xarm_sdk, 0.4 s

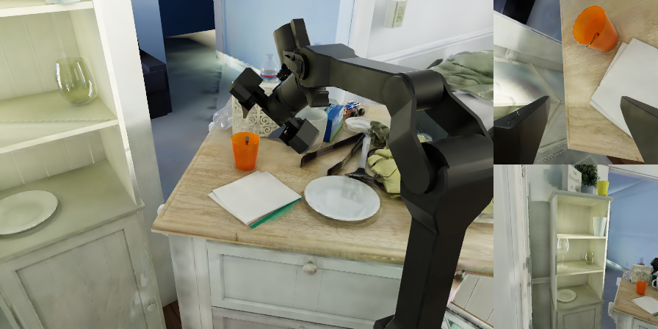R 447 -160 203, 71 -11 -69, -67 -41 -62, 60. Camera -33 314 524, 63 -58 -52, -68 -74 0
arm.set_servo_cartesian([446.5, -159.9, 202.6, -138.0, -21.5, -76.7])
arm.set_gripper_position(588)

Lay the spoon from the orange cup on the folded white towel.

arm.set_servo_cartesian([491.0, -211.7, 161.8, -135.0, 9.2, -103.5])
arm.set_gripper_position(555)
